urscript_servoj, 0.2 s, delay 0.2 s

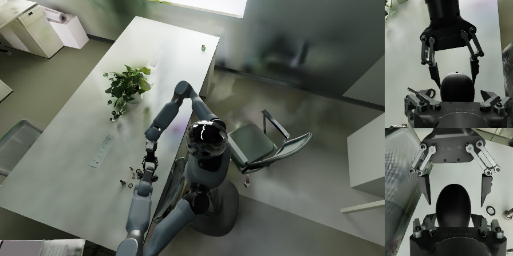R joints -145 -49 96 109 51 -21 -30, 385 46 154, -2 60 -80, 97 21 13, 66. L joints 121 33 -69 -128 -60 23 6, 382 65 166, 30 -51 -81, -95 -11 -28, 94. Camera -28 362 1448, 15 -49 -86, -96 -29 0
servoj([-2.5232, -0.8523, 1.6789, 1.8945, 0.8951, -0.3613, -0.5323]) # right
rq_move(92) # right
servoj([2.1175, 0.5781, -1.2072, -2.2402, -1.0506, 0.4052, 0.1079]) # left
rq_move(22) # left

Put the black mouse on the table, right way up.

servoj([-2.5192, -0.8533, 1.6745, 1.8948, 0.8990, -0.3585, -0.5308]) # right
rq_move(192) # right
servoj([2.1034, 0.5912, -1.1917, -2.2334, -1.0621, 0.3898, 0.1105]) # left
rq_move(193) # left
